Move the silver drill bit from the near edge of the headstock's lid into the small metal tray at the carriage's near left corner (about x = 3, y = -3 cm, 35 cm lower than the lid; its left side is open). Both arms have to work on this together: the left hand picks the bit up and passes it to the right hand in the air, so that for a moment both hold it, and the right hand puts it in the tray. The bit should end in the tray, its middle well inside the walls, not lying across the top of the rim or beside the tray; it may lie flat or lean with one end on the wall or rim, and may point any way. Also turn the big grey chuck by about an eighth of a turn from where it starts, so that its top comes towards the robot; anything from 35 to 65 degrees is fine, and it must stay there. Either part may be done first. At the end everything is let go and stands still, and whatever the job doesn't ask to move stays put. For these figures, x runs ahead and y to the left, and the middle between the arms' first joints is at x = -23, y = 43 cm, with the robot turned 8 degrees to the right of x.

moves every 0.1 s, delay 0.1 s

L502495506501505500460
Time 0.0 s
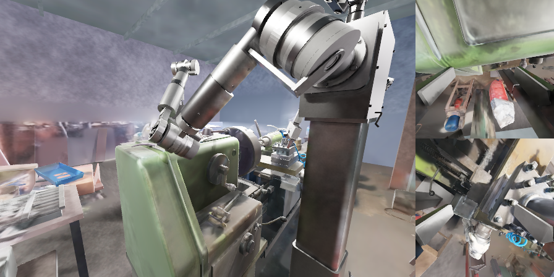C511 R648566530482595526524478595080e714550493 L470537421502600504581496559080e467517364

R498501498 L505491511501510501460
R498500498 L507485516502514502464e485474502
L508481521503517501479e481467502
R499500498 L504479519503517503493
R499501498 L506480520503517502500
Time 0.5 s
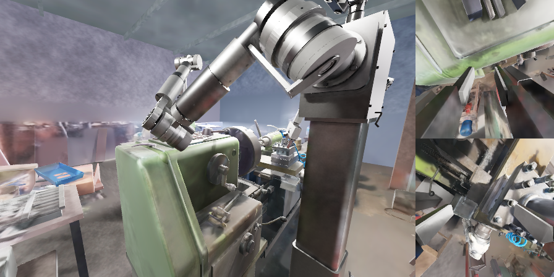C511 R648566531482595526524478595080e714550493 L473530428502600508592496538026e462508366

L509480521503517502500e493473511
L509480522503517502500e493471511
L506479521503518502500
L508480522503518502500
L509480522503517502500
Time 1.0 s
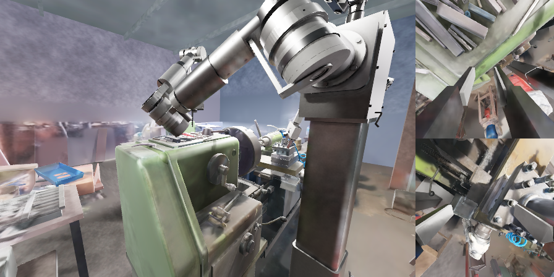C511 R648566531482595526524478595080e714550493 L478520440502599513600497504025e461496373

L510480522503517501500
L510480522503518501500
L509480522503518502500
L505488512502509501500
L502497503
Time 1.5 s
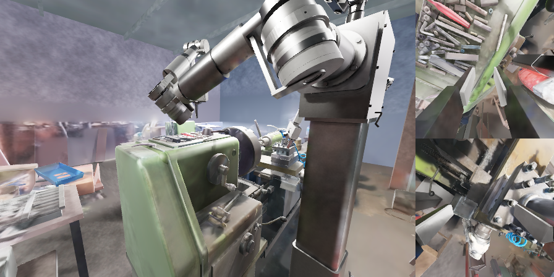C511 R648566531482595526524478595080e714550493 L482510450504598517596501472025e463488381

hold
hold
L508519509497503501500e507506508
L527560525492511503500e522522523
L545590532488518504500e535535532
L542576522490515503500e532530526
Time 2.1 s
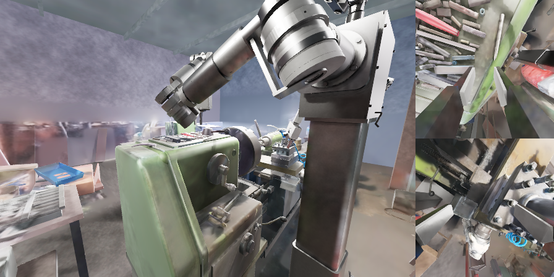C511 R648566531482595526524478595080e714550493 L490525458503599510592501461025e467492387

L522534507496507501500e516514511
L506507501
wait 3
L499501499
L498502499
L498502500
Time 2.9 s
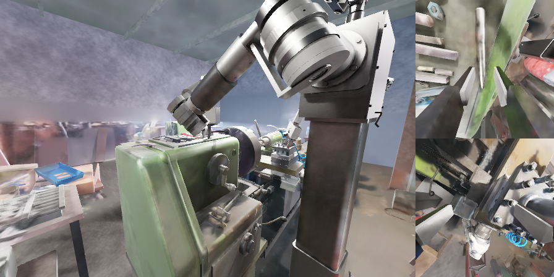C511 R648566531482595526524478595080e714550493 L498539462502600503587500451025e475499393

L499502500e506508503
L499502499499501500500e507509503
L501503500
L499502500
L499502499
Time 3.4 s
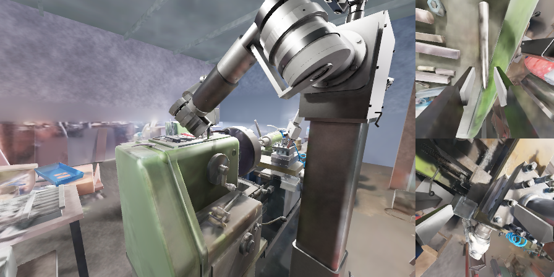C511 R648566531482595526524478595080e714550493 L497540462502600503587500451025e476501393

L500502499
L500503500
L500503500
L500502500e504507501
L500502500e505507501
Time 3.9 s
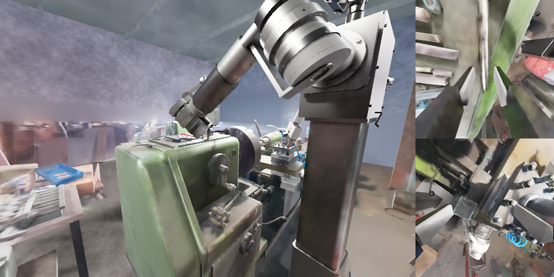C511 R648566531482595526524478595080e714550493 L497541462502600503587500451025e476502393

L502503500
L500503500
L500502500
L500500500
hold
L500499500
L501499499
hold
L500500500500500500475
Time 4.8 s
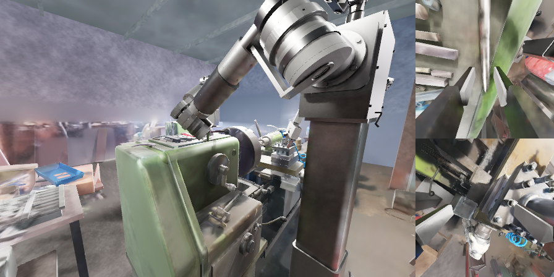C511 R648566531482595526524478595080e714550493 L497542462502600503587500451025e477503393

L500499500500500500475
L500499500500500500491
L501500500500500500491
L500500500500500500491
hold
R493493493496501501460 L500493500
R486486486491502503460 L501487500
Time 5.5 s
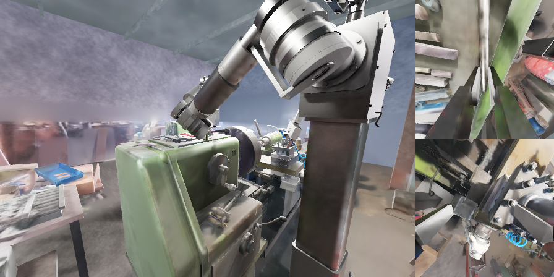C511 R648565530482595525524479595070e712550493 L497542462501600503587500451010e477503393

R476477480487503506470 L503480501501501500491
R471472475484504507485 L505475501502503500491
R467470474484504507494e459489519 L512473503505507501491
R467470474484503507500e464487518 L519474505507510501491
R471471477485503506500 L525474505508513501491
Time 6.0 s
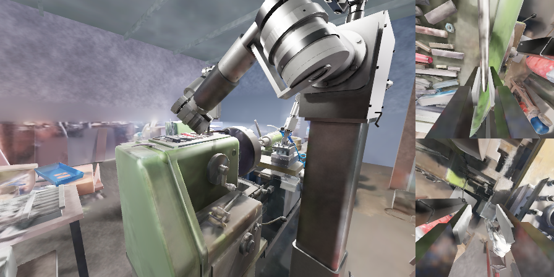C511 R635554516474596500532509594032e692547499 L501530462501600508583503445010e478499396

R469471475484504506500 L529474505509515501491e510500509
R469471473483503507500e477487512 L531474505510515501491e512501510
R472471475484503506500 L533474506510516501491
R472472474484503506500 L531474506510516501491
R470471472484503507500 L530474505510515501491
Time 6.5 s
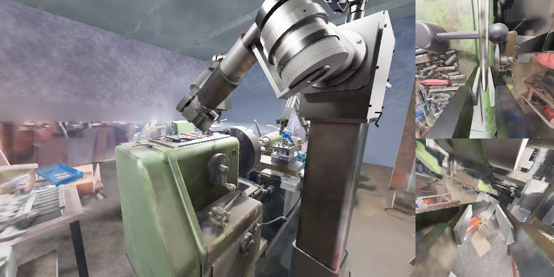C511 R620539502463589473536541584031e677542503 L516517465504597524565516425010e482497400

R471471472484503506500 L531474505509515501491
R470471472483503506500e479496494 L531474505509516501491e514496513
R470471472483503507500e484498493 L531474505510516501491e515497512
R473473474484503506500 L533474505510515501491
R484484484491502503500 L518485503506508501491
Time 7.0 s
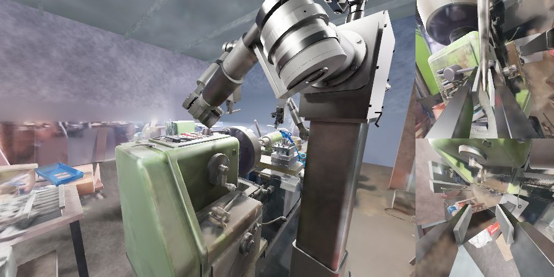C511 R605523487450571450536569563031e664540500 L533503467511592538540531414010e486494405

R496496495e499500499 L505496501
Re504501502
hold
hold
hold
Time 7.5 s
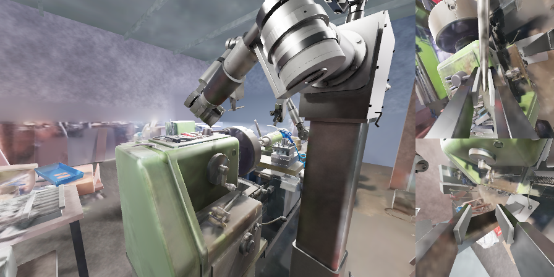C511 R602520485448567447534573559031e661540497 L536500468512590541535535413010e488494407

L506505504500502500491e503504501
L522519513503508500491e510516502
L542536523506515500491e520532501
L560548527508520500491e529543500
L573550525511522501491e536548498
L579546518513523501491e539548495
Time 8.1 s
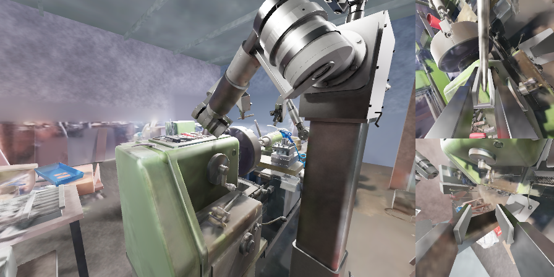C511 R602520485448567447534573559031e661540497 L556515479522585548513547412010e497506407

L577537510513522501491e538543493
L564526504511518501491e532533493
L542514500507511500491e520520494
L517506499502504499491e508508497
L503502499
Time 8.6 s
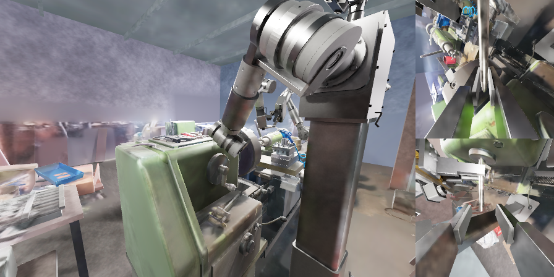C511 R602520485448567447534573559031e661540497 L586529484537575555486563424009e512523404

hold
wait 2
R493506494e501505493
R482519484e501513481
R482522481e502515478
R492511488e501508488
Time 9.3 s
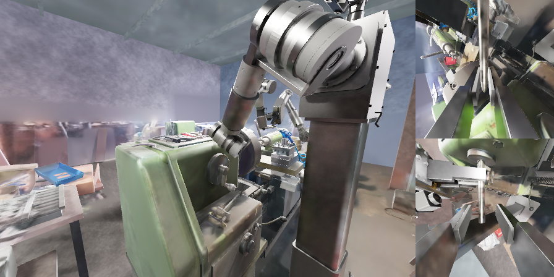C511 R597525482448567447535573558031e661542495 L587529484537575555486563424009e512523404

R499503496
hold
hold
hold
R500500500500500500469
R500500500500500500469
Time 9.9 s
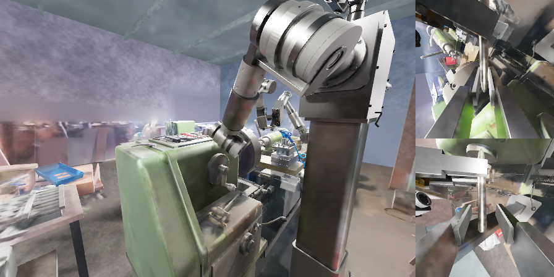C511 R596527480449567447535573558021e661544492 L587529485537575555486563424010e512523404

R500500500500500500490
R500500500500500500491
R500500500500500500491
R500500500500500500491
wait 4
L500499500501500500525
L500499500500500500525
L497495496500500500512
L495490493e506503500
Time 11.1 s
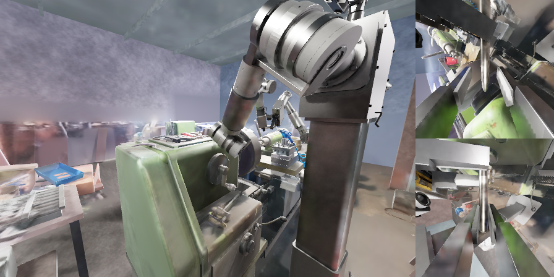C511 R596527480448567447535573559010e661544492 L587528484537574556486564424033e512523404

L488475482e502498502
L483462472
L490474485
L498491498
hold
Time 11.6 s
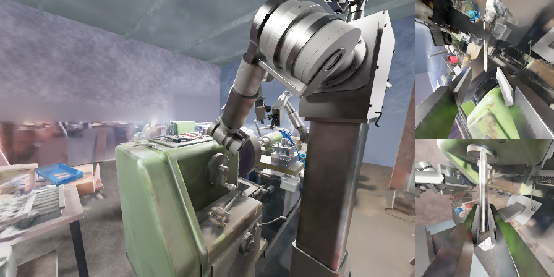C511 R596527480448567447535573559009e662544492 L581517476537574556486564425033e511521405

hold
R499505502500502499491e503502500
R498520507500508493491e512506499
R498541512501515486491e523511498
R502561518503522481491e534516496
R512578524505526478491e545518494
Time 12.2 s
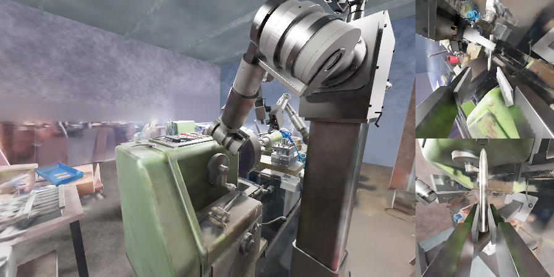C511 R594539484450575457554566551009e668547491 L581517476537574556486564425033e511521405

R524591528508529476491e554518492
R538600530511530475491e560516490
R553600530515528476491e564513488
R566595528518525478491e567508487
R574584524519520482491e568503486
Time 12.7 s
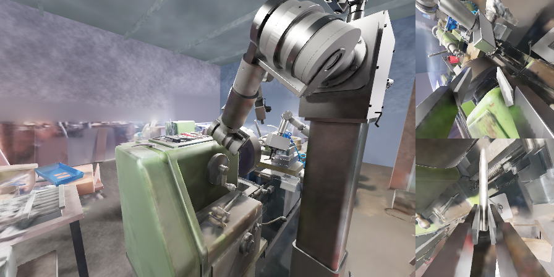C511 R611588501473596499595526516009e697555486 L581517476537574556486564425033e511521405

R577571518520515485491e565498486
R574558512519510488491e559494487
R565544506516505491491e551491488
R555532502512502493491e542490490
R540521499509501496491e531491493
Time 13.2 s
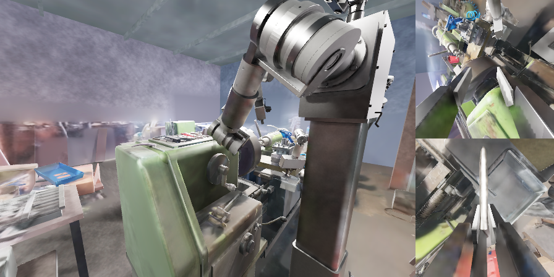C511 R646619510497593537600504498009e726554480 L581517476537574556486564425033e511521405

R524512498505500498491e518494496
R510505498e507497499
R503501499
hold
hold
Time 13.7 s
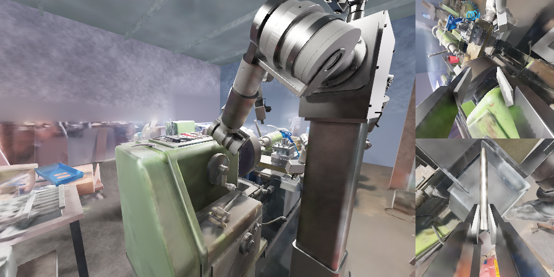C511 R655623509500591542600501499009e734551478 L581517476537574556486564425033e511521405

hold
R500506502e499501500
R500517505e499501499
R502519506e499501499
R502510502e499501499
R501502500
hold
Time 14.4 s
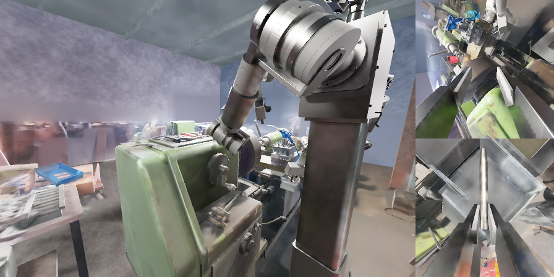C511 R655629511500590543600501498009e735551478 L581517476537574556486564425033e511521405

hold
hold
R500500500500500500514
R500499500500500500511
R500491500
R500483500
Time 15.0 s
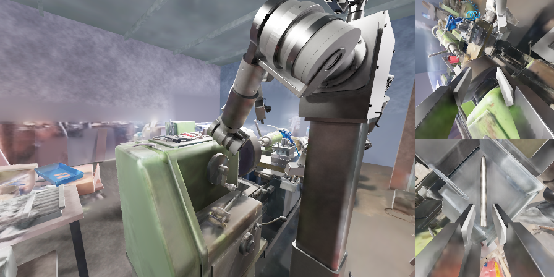C511 R655628511500590543600501498021e735551478 L581517476537574556486564425033e511521405

R498470500
R497459499
R496474501
R497494502
hold
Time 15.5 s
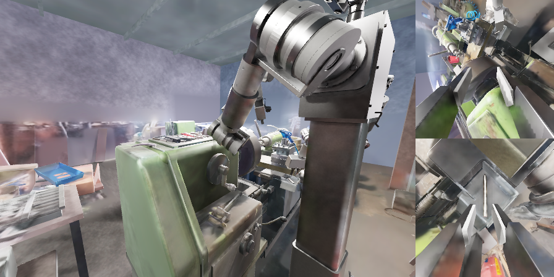C511 R654615510499591543600502498021e734551480 L581517476537574556486564425033e511521405

hold
R493488503499503502540
R486476506499506505540
R476465510498509509521
R471458511497511510500
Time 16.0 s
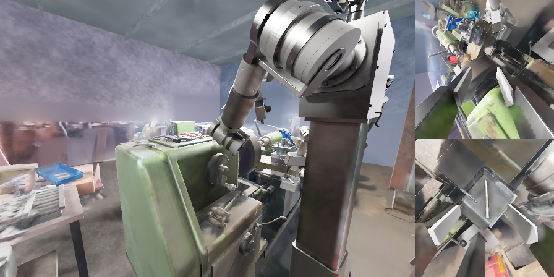C511 R652609512499591541600505492060e731551482 L581517476537574556486564425033e511521405

R469455514498512511500
R468455515498512511500
R468457519498510510500
R467458522499509510500
R468460526499509509500
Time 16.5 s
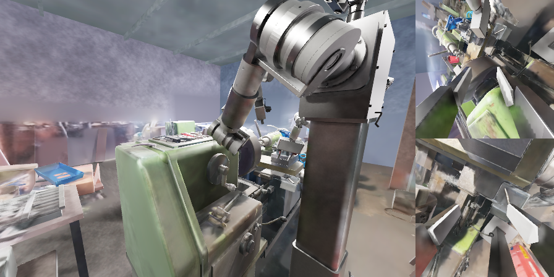C511 R637587520491592538593522471061e714553488 L581517476537574556486564425033e511521405

R467462529499508508500
R468462530499508507500
R468462529498507507500
R467462529498507508500
R468462529499508508500
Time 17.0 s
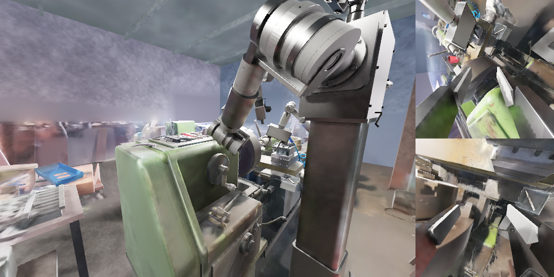C511 R621567534484592537584532456061e693548499 L581517476537574556486564425033e511521405

R469462529499508507500
R469462529499507507500
R468462529499507508500
R469463528498507507500
R469462528498507507500
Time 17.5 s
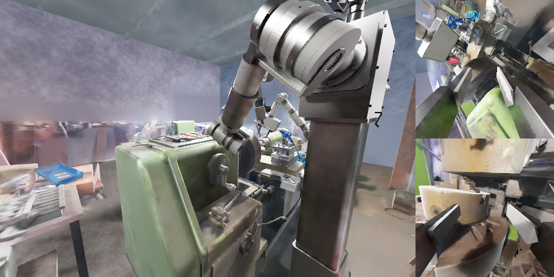C511 R605549550478590536571541443061e675538509 L581517476537574556486564425033e511521405

R469462529499508507500
R482477516500504504500
R494492503
hold
hold
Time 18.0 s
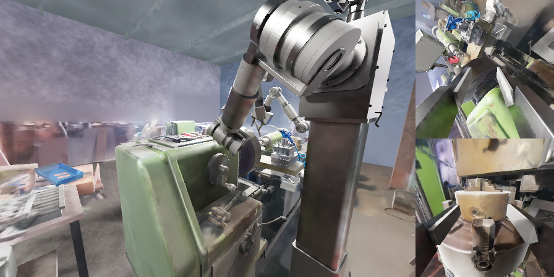C511 R596537559474589537563545436061e664529513 L581517476537574556486564425033e511521405

R486509493e494503494
R460525479500500501500e483510482
R456528474501499501500e481511479
R477515483e490506488
R495503494
hold
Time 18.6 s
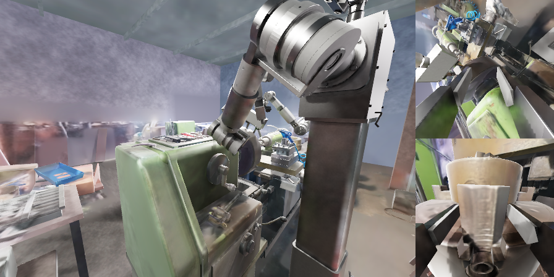C511 R582545551472588538563547438061e659532507 L581517476537574556486564425033e511521405

hold
hold
R500500500500500500483
R500500500500500501483
R500500500500500501495
hold
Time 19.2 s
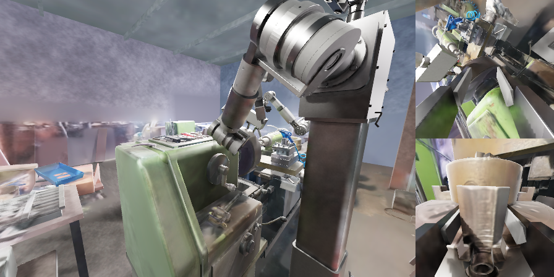C511 R582545551472588538563547438046e659532507 L581517476537574556486564425034e511521405

R501501499
R502502499501500501500e500506492
R502502498502500502500e502510490
R502504495502500503500
R504504495502500503500
R505505495502500502500
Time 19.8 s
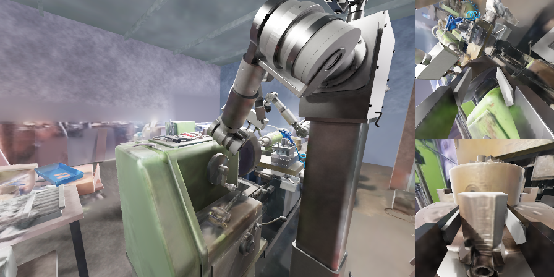C511 R583545552469585542559552438046e661536504 L581517476537574556486564425034e511521405

R505506495503500502500
R505506495503500503500
R505506495503500503500
R506506495503500503500
R505506494503499503500
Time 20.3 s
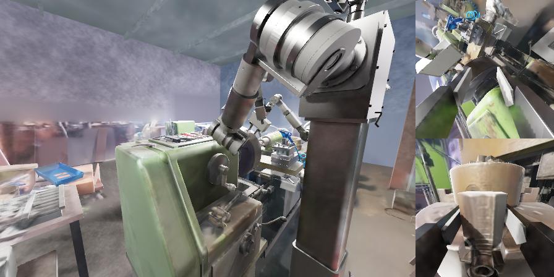C511 R585546550465581546556558441046e666541501 L581517476537574556486564425034e511521405

R505507494502499502500
R506507495502500502500
R505506495503500503500
R505506495503500503500
R505507495503500503500
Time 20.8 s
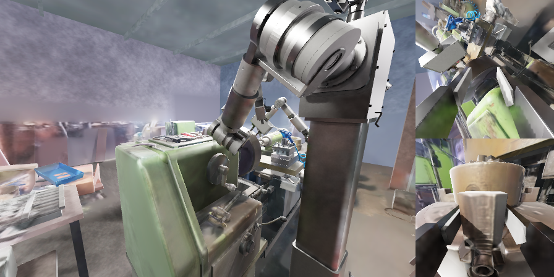C511 R587549548459576551552565445046e674546497 L581517476537574556486564425034e511521405

R505507495503500502500
R506508495503499502500
R505507495503499503500
R505508495502500503500
R505507495502500502500
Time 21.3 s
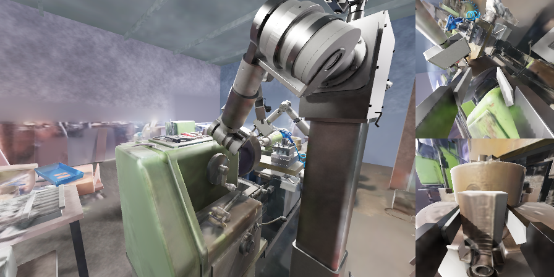C511 R589551546455569556548572450046e681551492 L581517476537574556486564425034e511521405

R505507495503500502500
R504507495503500503500
R505508495503499503500
R505508495503499502500
R505508495503500502500
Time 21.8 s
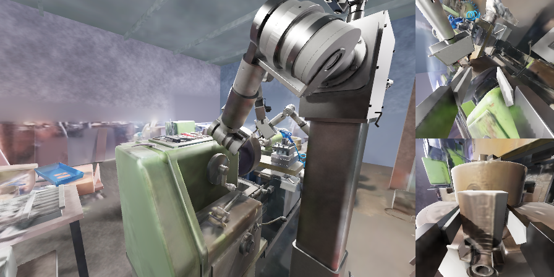C511 R590553544450563560543578454046e689555487 L581517476537574556486564425034e511521405

R504508495502500502500
R504509495502500502500
R504508495503500503500
R505508495503499503500
R505509495503499502500
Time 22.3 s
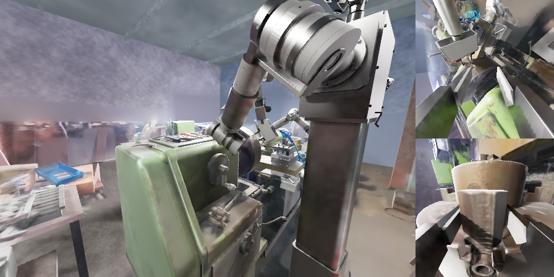C511 R592555542447556564538583459046e697557481 L581517476537574556486564425034e511521405

R505509495503500502500
R504509495502500502500
R504510495502500502500
R504508496503500502500
R504509495503499502500
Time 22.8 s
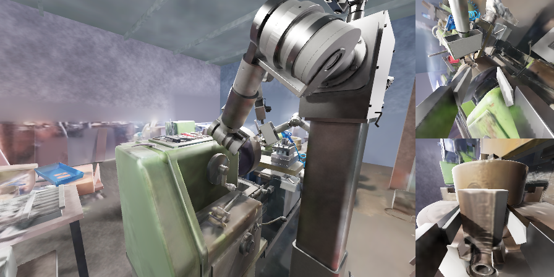C511 R593558541444549567533587465046e705559476 L581517476537574556486564425034e511521405

R504510496502499503500
R504510496502500502500e512503483
R504510496503500502500e510503481
R503510495502500503500
R503508496
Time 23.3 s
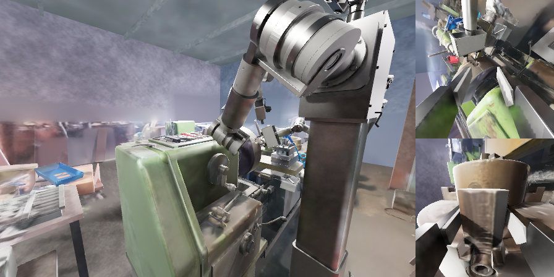C511 R594560540441541569528591470046e711560470 L581517476537574556486564425034e511521405

R503507497501500500500
R502507497502500501500
R502506497501500502500
R502506497501500501500
R502506498502500501500
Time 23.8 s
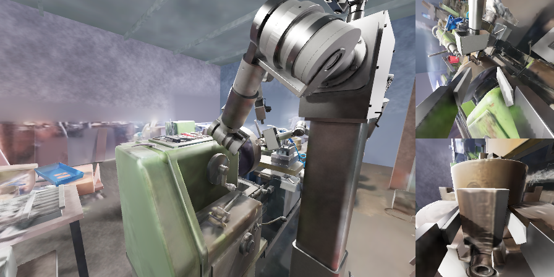C511 R595563539440537571525593473046e715560466 L581517476537574556486564425034e511521405

R502505498
R502506497500499501500
R501504498501499501500
R502504498501500501500e503501489
R502504498e502501488
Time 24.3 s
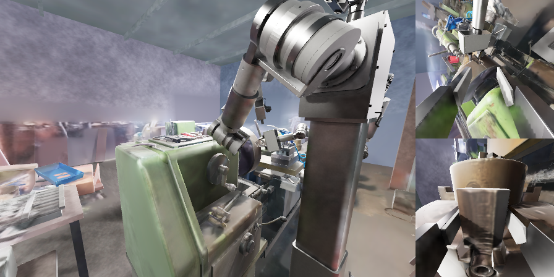C511 R595565538438533571523594476046e717560463 L581517476537574556486564425034e511521405

R502505498501500501500
R501503499
R502504498
R501503499501500501500
R501503499
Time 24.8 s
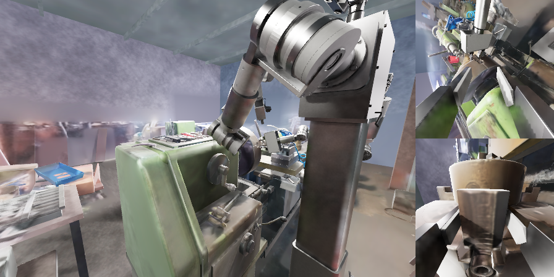C511 R596566538438531572522595478046e718560460 L581517476537574556486564425034e511521405

R502504498500500501500
R501503499
R501503499501500500500
R501502499501500501500
R501503499
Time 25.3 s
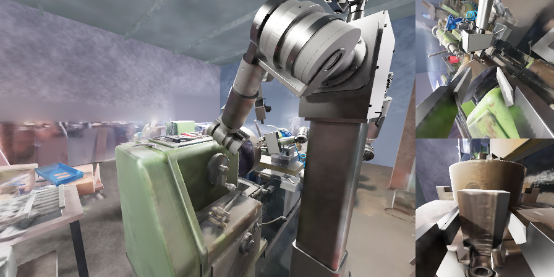C511 R596567538437529572521596480046e719560458 L581517476537574556486564425034e511521405

R501503499
R501502499501500501500
hold
R501502499
hold
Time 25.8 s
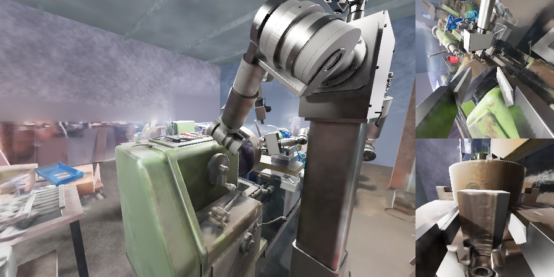C511 R597568538437527573520596481046e720560456 L581517476537574556486564425034e511521405

hold
R501500500500500500534
R501500500500500500534
R502498498500500500515
R504496497
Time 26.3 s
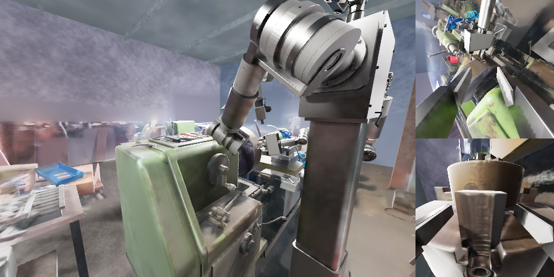C511 R597569537437528573520596480080e721560456 L581517476537574556486564425034e511521405

R512489490
R519483484
R524480480
R526478479
R516488487
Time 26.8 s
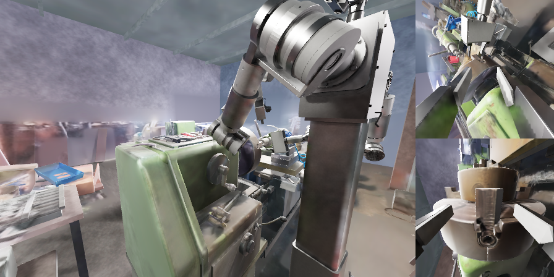C511 R605562529437528572520596479080e727558452 L581517476537574556486564425034e511521405

R505498497e502499493
Re498501495
hold
hold
hold
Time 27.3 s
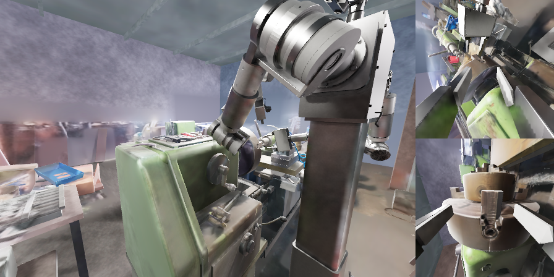C511 R608559528437528572520596480080e731557450 L581517476537574556486564425034e511521405

hold
hold
hold
hold
hold
